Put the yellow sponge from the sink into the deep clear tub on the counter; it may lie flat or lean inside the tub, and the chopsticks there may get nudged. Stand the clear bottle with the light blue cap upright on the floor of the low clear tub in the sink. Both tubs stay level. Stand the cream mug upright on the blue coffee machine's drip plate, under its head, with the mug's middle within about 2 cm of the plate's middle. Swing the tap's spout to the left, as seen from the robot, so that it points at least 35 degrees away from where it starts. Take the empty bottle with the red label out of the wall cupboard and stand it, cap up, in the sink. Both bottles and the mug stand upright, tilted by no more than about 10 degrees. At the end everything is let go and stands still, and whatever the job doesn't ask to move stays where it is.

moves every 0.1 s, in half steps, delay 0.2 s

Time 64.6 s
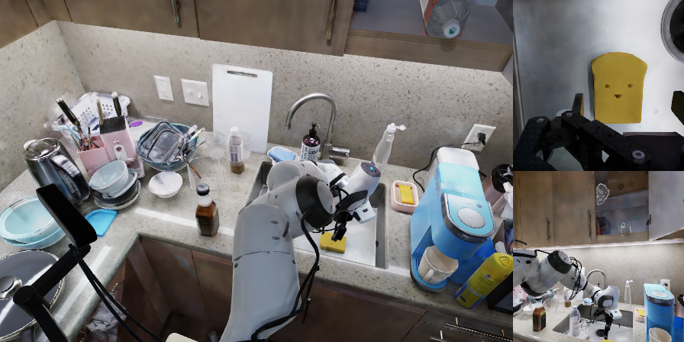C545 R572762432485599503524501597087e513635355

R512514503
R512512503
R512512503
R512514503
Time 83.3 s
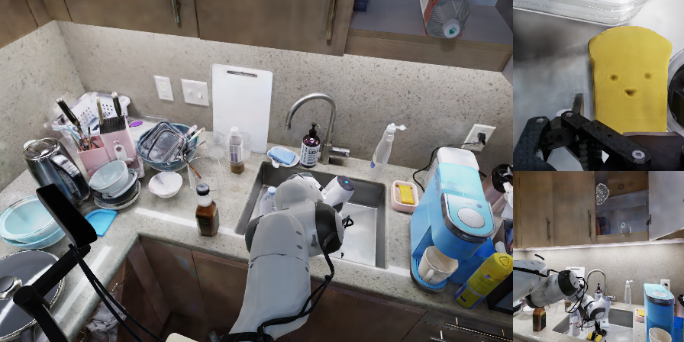C545 R550781446477597511540499591087e519650353

hold
hold
hold
hold
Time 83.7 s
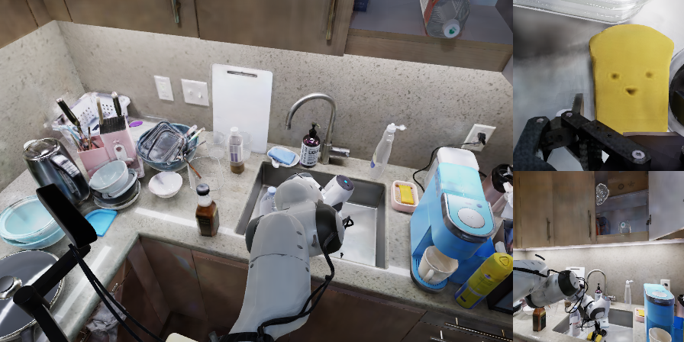C545 R550781446477597511540500592087e519650353

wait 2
R498498500498500502460
R500498500498500500460
R498498500498500502460
R498500498500498502460
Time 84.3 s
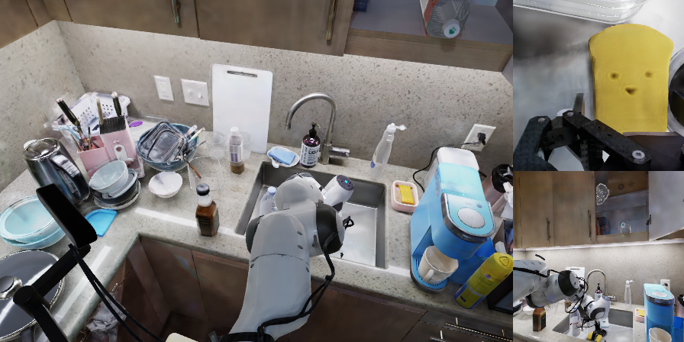C545 R551781446477597511540500592077e519650353

R498502496500498502460
R498502496500498502460
R498502496500498502460
hold
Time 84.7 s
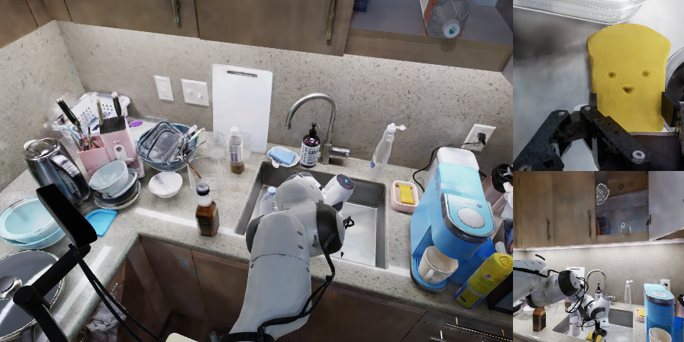C545 R551780446477597510540500591062e519650353

hold
hold
hold
R512468499
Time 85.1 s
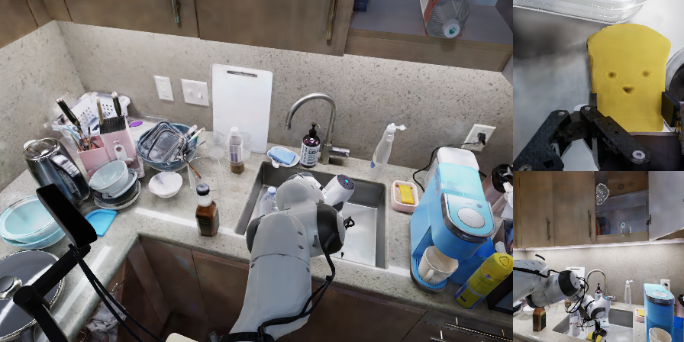C545 R551780446476597510540500592062e520650353

R524434496
R535388495
R541350487
R531324482498498500490
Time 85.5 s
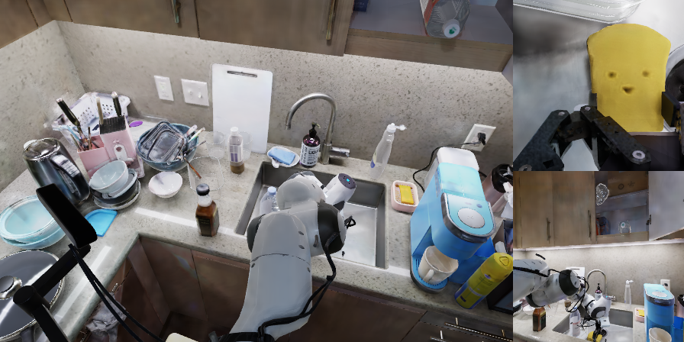C545 R552778447476597511539499592062e520647353

R520314477496496498490
R496318474498486494490
R478324472499476492490
R458342475501464488490
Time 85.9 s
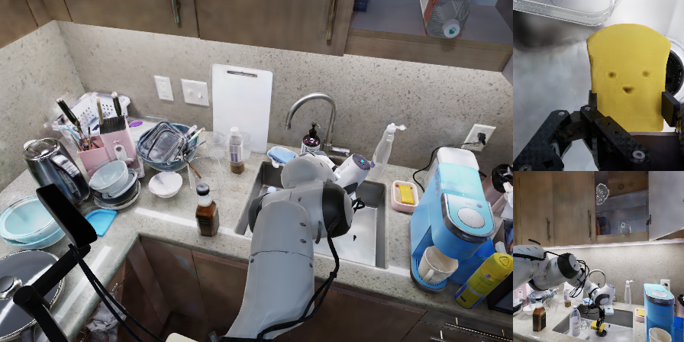C545 R559752449475596512537498593062e519629354

R446354478503456486490
R441368482505452486490e450378466
R443378484507450486490e457390463
R443384486507450486490
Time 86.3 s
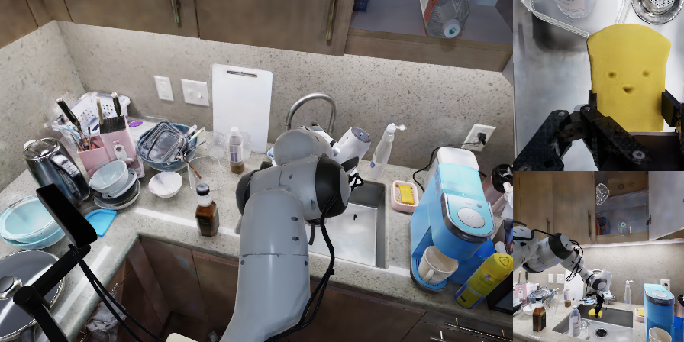C545 R553732450478597510519494598062e514613352

R441388488509450489490
R434396491509448489490
R430402493509448489490
R426414496509448489490
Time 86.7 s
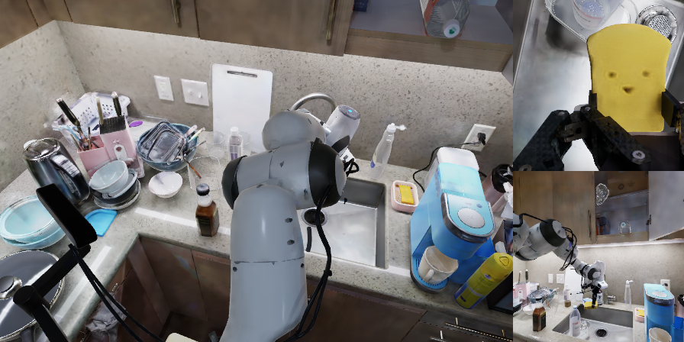C545 R545715451482598509492489599062e509601348

R424422498509448487490
R420432500509450487490
R418440502509450489490
R440458497507464492490
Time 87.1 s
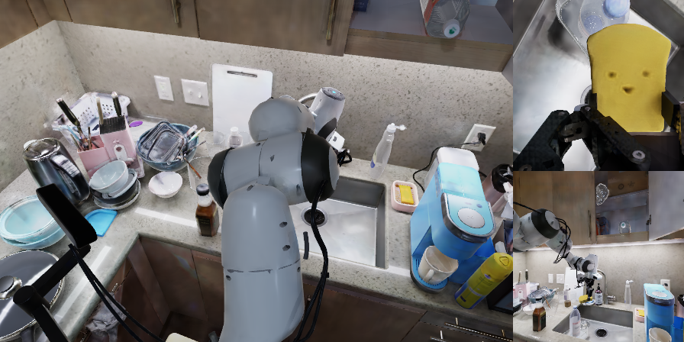C545 R534703454485598509464486592062e504594344

R440466501507464490490
R436470503509462491490
R450478502507470492490
R437478507509468491490
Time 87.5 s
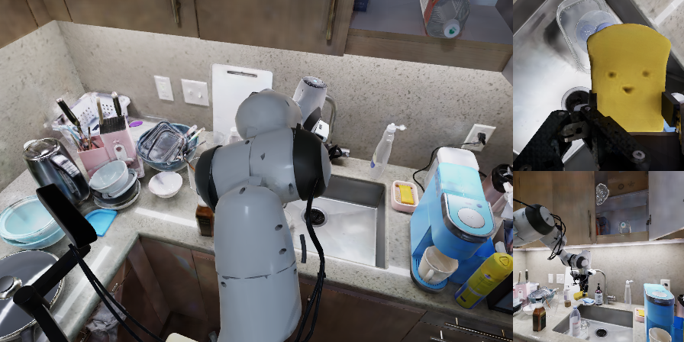C545 R523697455487599509444485582062e500590342

R431480513511462489490
R441484512509468491490
R431488515511468491490
R426492519511464491490
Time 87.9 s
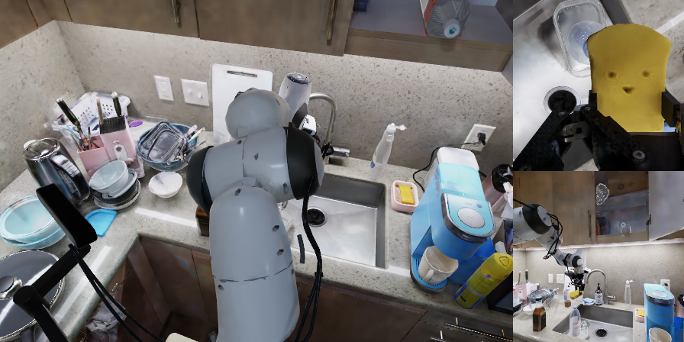C545 R512695457489599509428485568062e497589341

R436492519511468491490
R428496523511466491490
R424498526511464489490
R434500527511468491490
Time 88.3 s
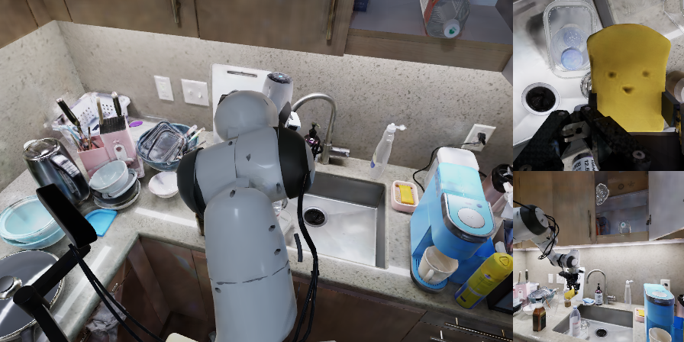C545 R502695459490599511417486554062e494590340

R427504531511466489490
R423510536511464489490
R433512537511468489490
R427516541513466489490
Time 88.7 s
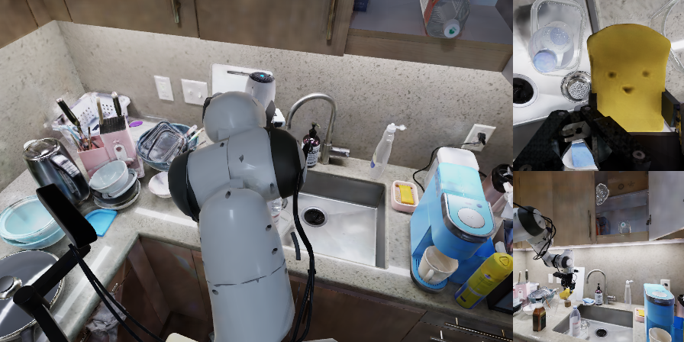C545 R490695460491599512408487537062e490590340

R423516542513462489490
R431514541511466489490
R425514540511466489490
R420514544513464489490e481542519
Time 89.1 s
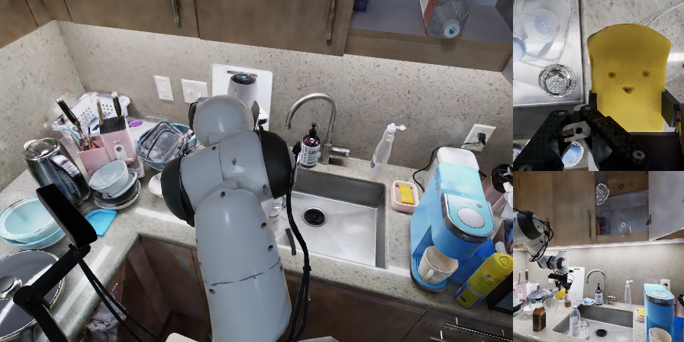C545 R480697463492599514403489522062e487593341

R429512541513468491490e483540517
R423516542513466491490
R420518544513464491490
R424518544511466491490
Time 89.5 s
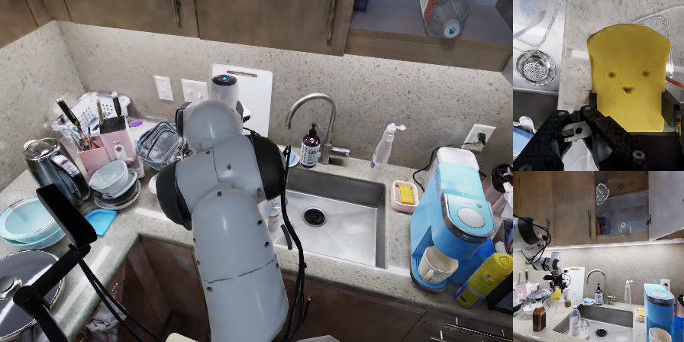C545 R467698466493598516400493502062e484597343

R424526544511470491490
R433530543511476493490
R441532540509480493490
R449530536506484494490
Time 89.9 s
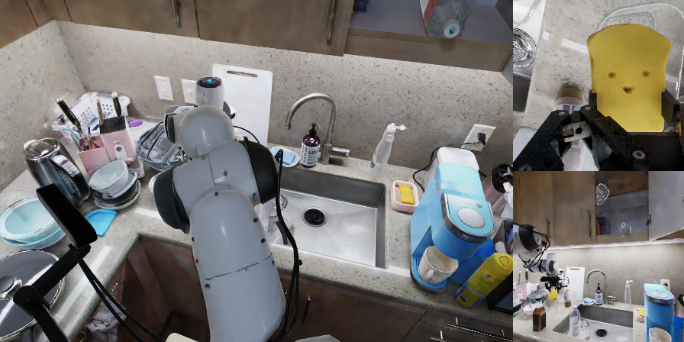C545 R458701469494598518401496487062e482602345

R457524533506486494490
R466516528504488496490
R472514522504492496490
R476514520504494498490
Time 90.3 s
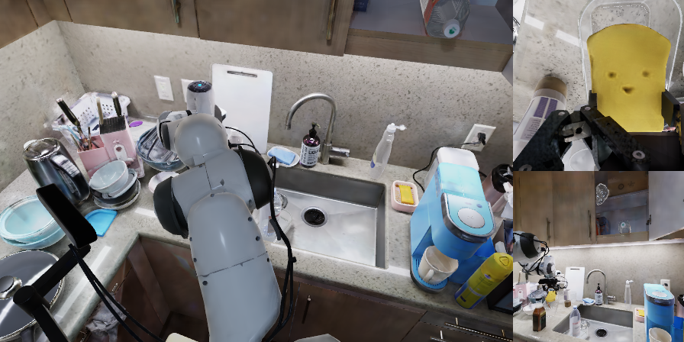C545 R452705473494598520402498479062e480609347

R479514518
R477516516
R477518516
R479516514
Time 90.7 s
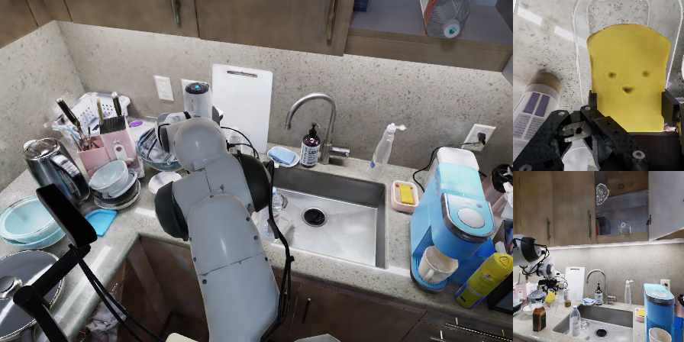C545 R449707474494598521403499476062e479613348

R483512513
R485506511
R487502511
R489500509
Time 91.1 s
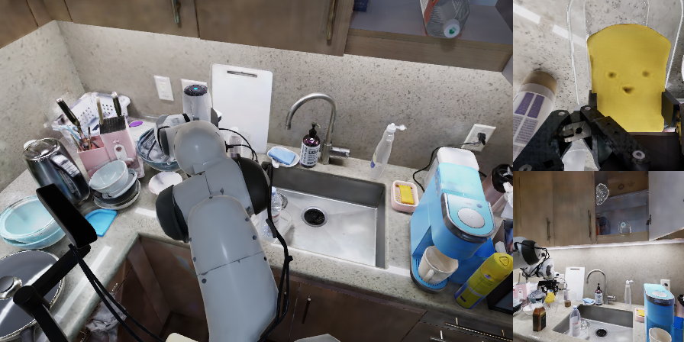C545 R448709475494598521403499475062e479616349

R489502509
R491504507
R494504506
R496504502
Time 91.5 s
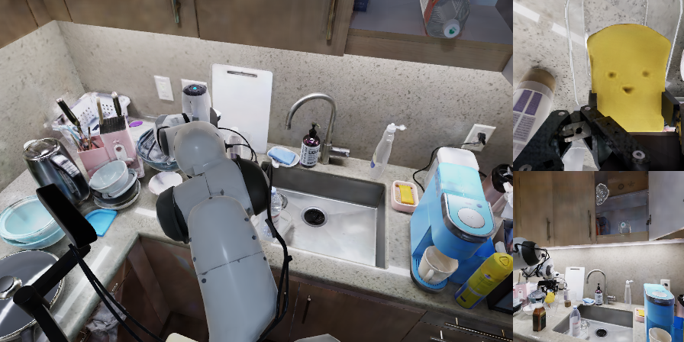C545 R447708476494598521403499475062e479617349

hold
hold
hold
hold
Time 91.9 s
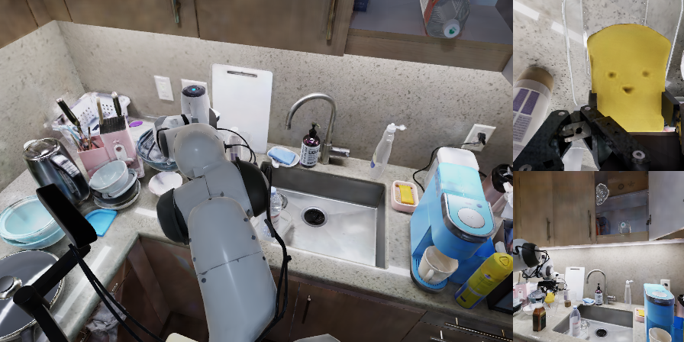C545 R447709476494597522403499475062e479618349

hold
hold
hold
hold
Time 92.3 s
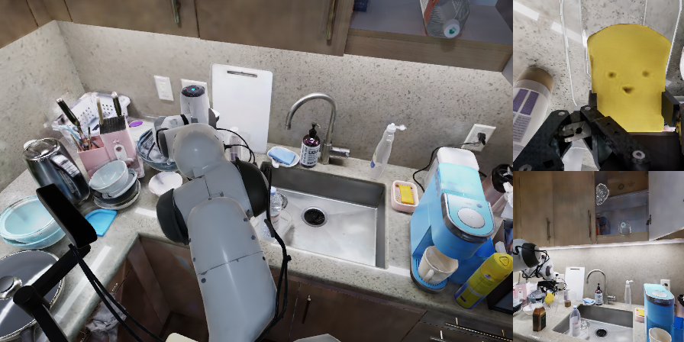C545 R447709476494597522403500475062e479618349

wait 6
R500504498
R500510498
R502514498
R502520498
R500524500
R500524500
R498526502
R498530504
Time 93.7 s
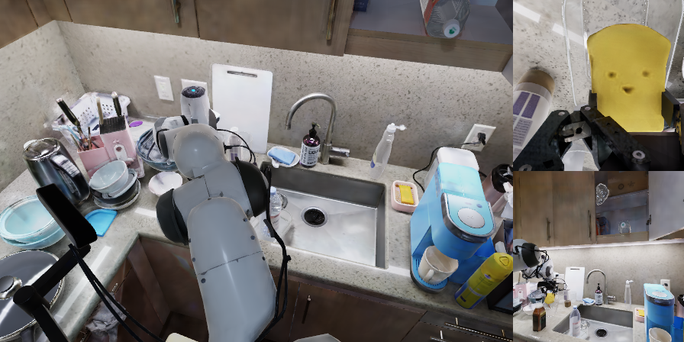C545 R447710476494598521403500476062e479619349

R498528506
R497530508
R497532508
R495528508
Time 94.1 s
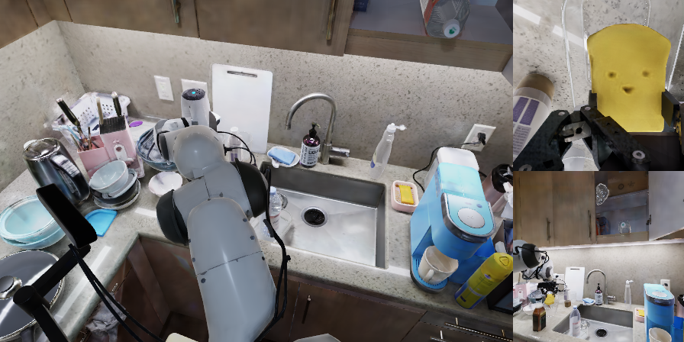C545 R447712475495598520403500476062e478619349

R495530510
R495530510
R495528510
R493528512
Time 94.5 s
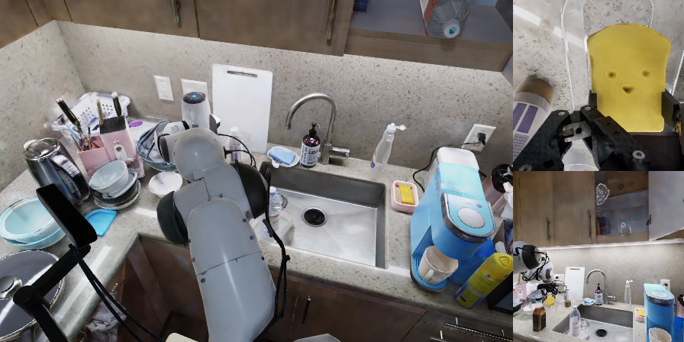C545 R448715475495598520403500476062e478621350

R493528512
R493526512
R493528514
R491528513
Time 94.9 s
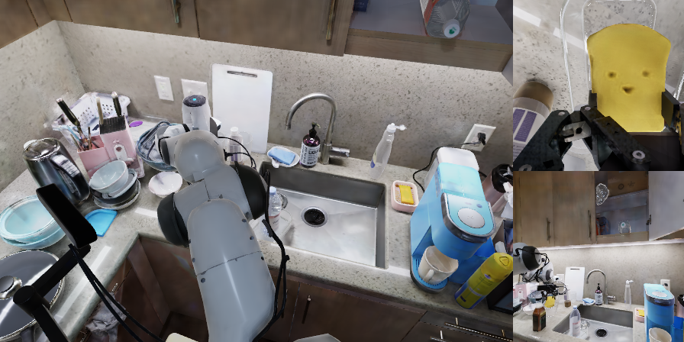C545 R448718475495598520403501476062e478622350

R491528513
R500500500500500500490
R500500500
hold
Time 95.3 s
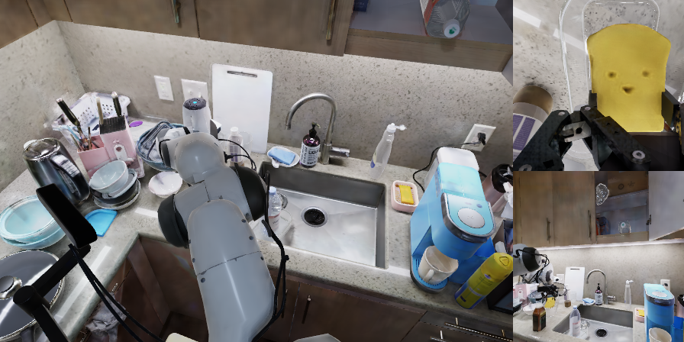C545 R448720474496598520403501475062e478623350

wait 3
R498504504
R497508508
R497510510
R495514512502500502490
R495520516
R495524518
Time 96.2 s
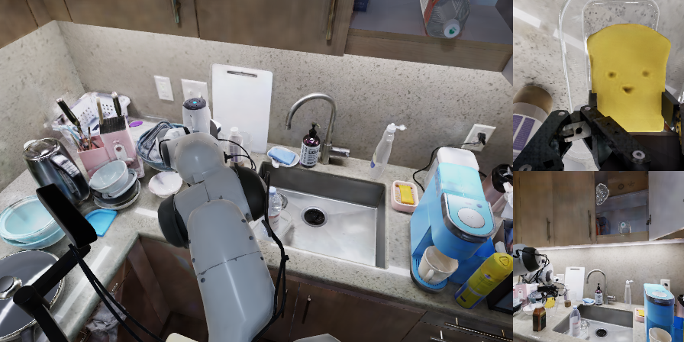C545 R448720474496598520403501476062e478623350

R492526521
R492530523
R494528522
R497528520504498502490
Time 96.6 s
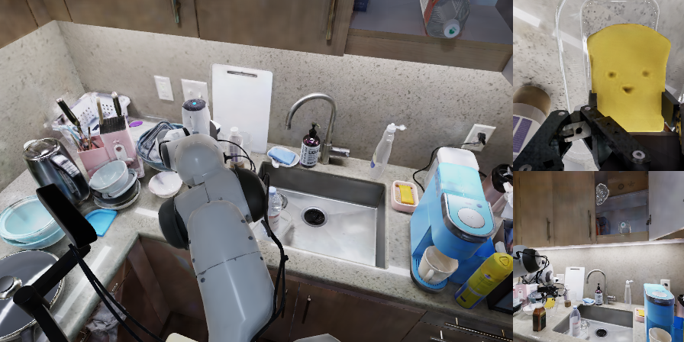C545 R447721475496598520403501476062e478625350

R499528518
R499526516
R499526518
R499528518
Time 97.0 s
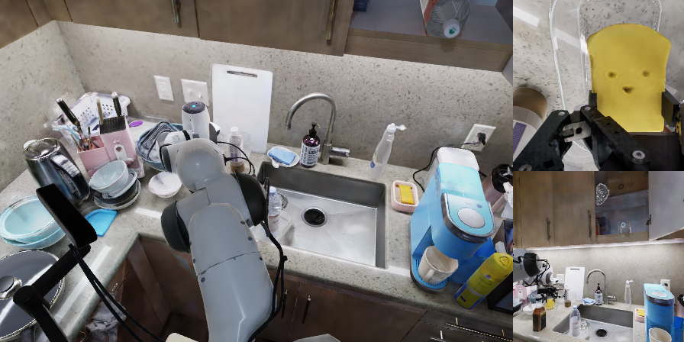C545 R447724475496598520403501475062e478629351

R501526516
R501528516
R501528514
R499526516
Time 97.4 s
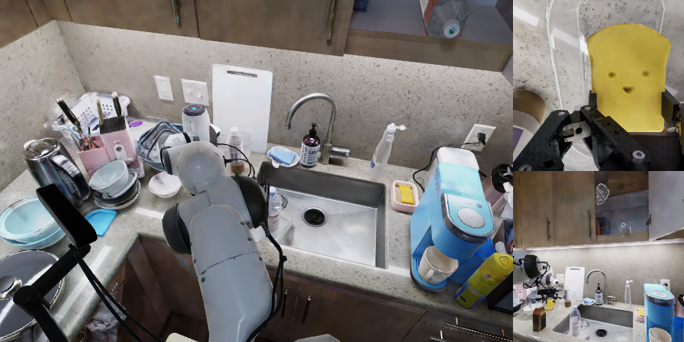C545 R447727476496598520403501475062e478631351

R499522516
R499516516
R499514514
R499512514
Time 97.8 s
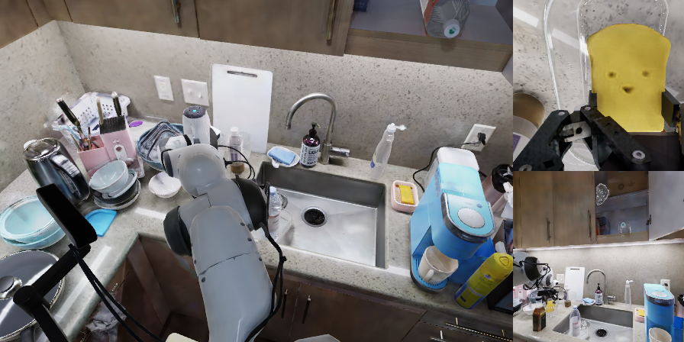C545 R447728476496598520403501475062e479633351

R499510514
R499508514
R497506512
R493500508
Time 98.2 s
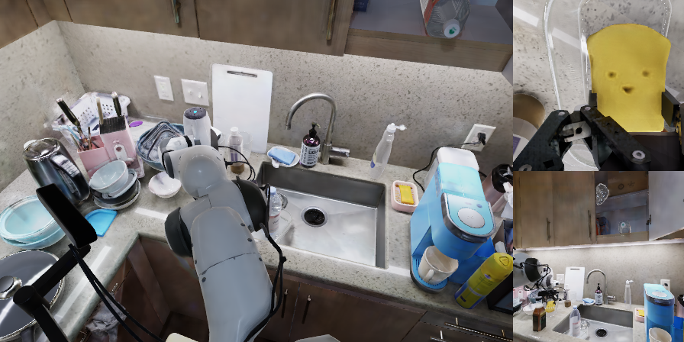C545 R447729476496598521403501475062e479635351

R494498504
R494496502
R496496498
R500498498
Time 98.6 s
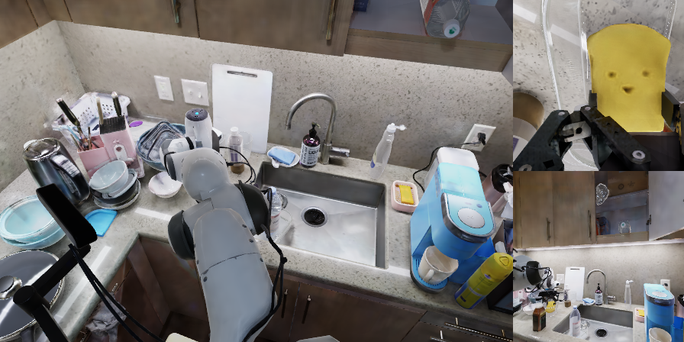C545 R447730478495597522403500475062e480637351

R502500496
R502500496
R502500496
R502500496
R502500496
R502500496
R502500496
R500500496
R500500496
R500500496
R500500496
R500500496
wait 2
R500496498
R500496498
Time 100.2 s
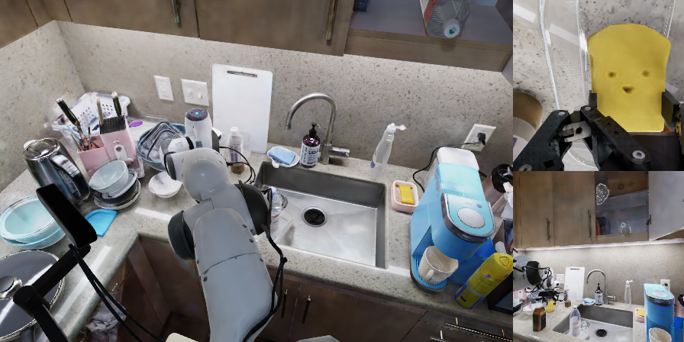C545 R447730478494597522403500475062e480637351

R500496498500500500514
R500496498500500500512
R500496498500500500512
R498496500500500500506
R498464498
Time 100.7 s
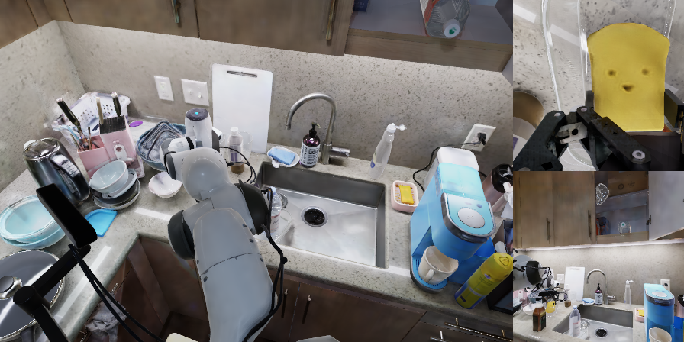C545 R447730478495597522403500475071e480637351

R498434498
R502392494
R507360490500502502500
R520346479500504504500
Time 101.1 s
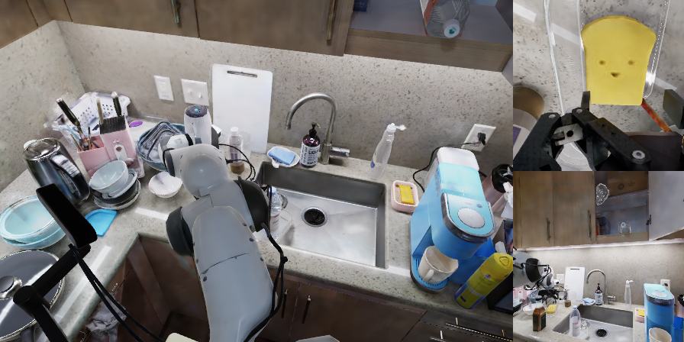C545 R446723478494597523403500474074e479630351

R532344470500508504500
R551354458503512508500
R566364451505514512500
R582378444511518517500
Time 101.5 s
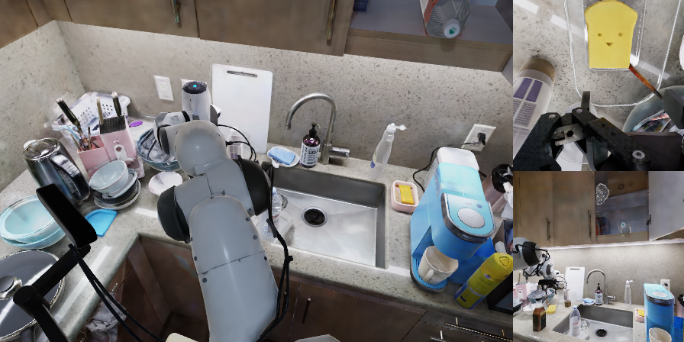C545 R448699477492597525403498477074e480611347

R595388437514522523500
R609400432516526529500
R618406429518528531500
R624410427520530534500
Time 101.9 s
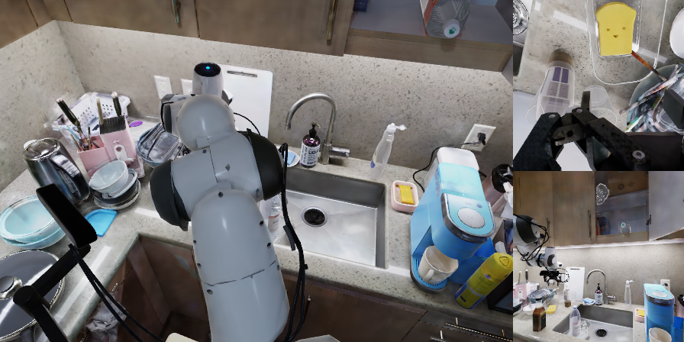C545 R458683472488594531402492483074e485592339

R620410429522530534500
R617408433522532534500
R617406435524532534500
R619402441524532534500
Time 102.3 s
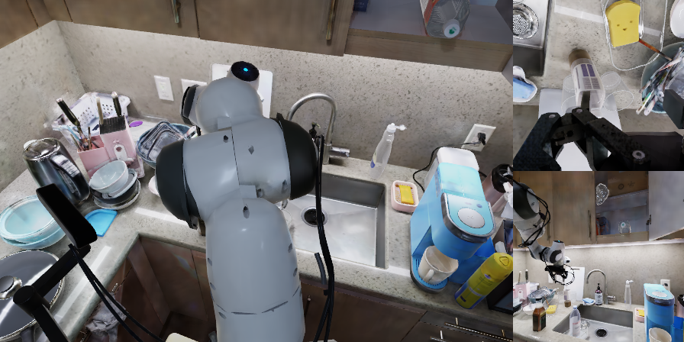C545 R477669461478588542403477496074e495573324

R621400443524532532500
R624400447524532532500
R624398449524534532500
R624396451526534532500
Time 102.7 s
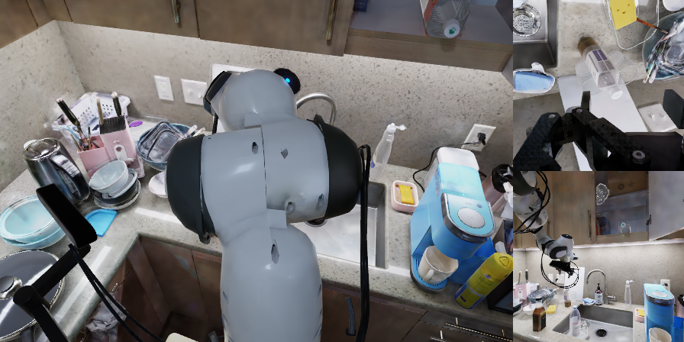C545 R494656451471579554408461507074e502563310

R624394453526534532500
R624392455526534532500
R626390457526534534500
R625388459525534536500
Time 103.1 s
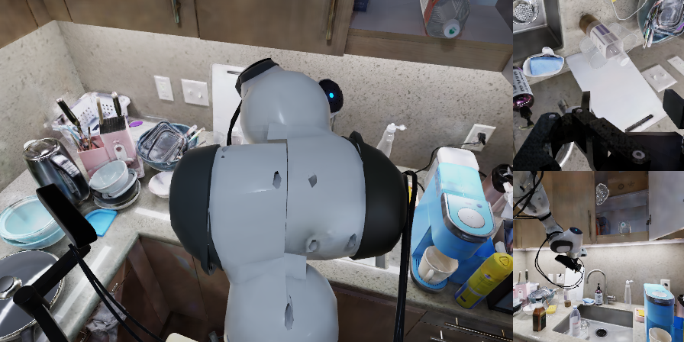C545 R509645444469569566415449514074e506558298

R627386459527534536500
R629384462527534536500
R629382462529534536500
R629380464529534536500
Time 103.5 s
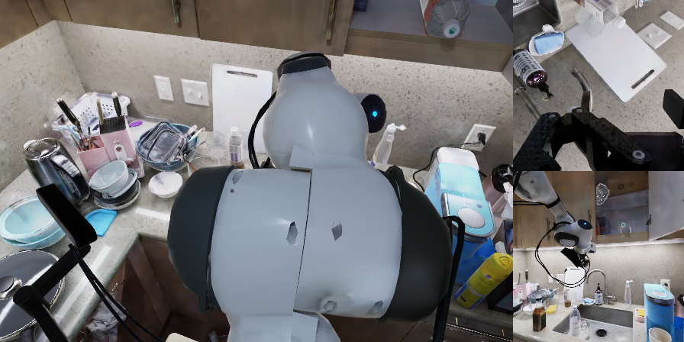C545 R526632436471556577427435520074e509555285

R629378464529534536500
R629376466529534538500
R631374466531536538500e497500456
R633372466531538540500e495502462
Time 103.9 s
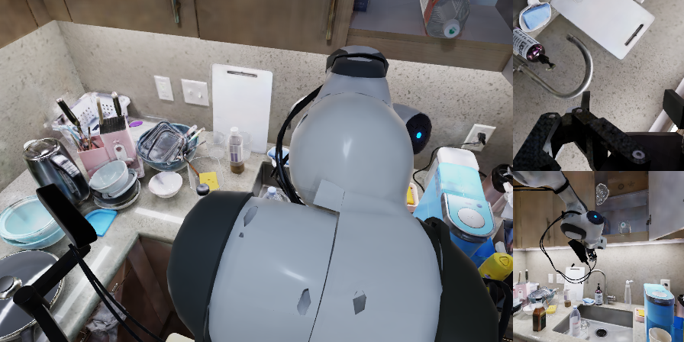C545 R545616428476541588444420522074e510554274

R635372466531538540500
R633372468529538540500
R633370470531538540500
R602396484524528532500
